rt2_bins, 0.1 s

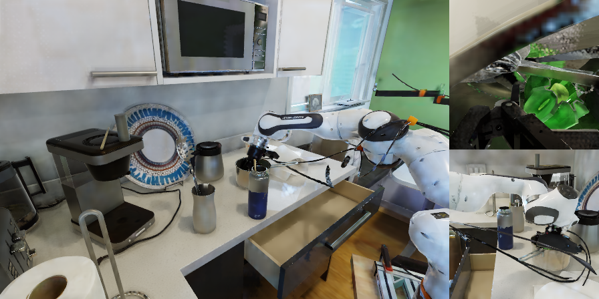R 641 -339 35, 17 45 -87, -76 63 18, 68. Camera 324 543 550, 41 -84 -36, -90 -43 -1

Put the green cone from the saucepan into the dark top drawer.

0 128 128 128 128 128 128 55
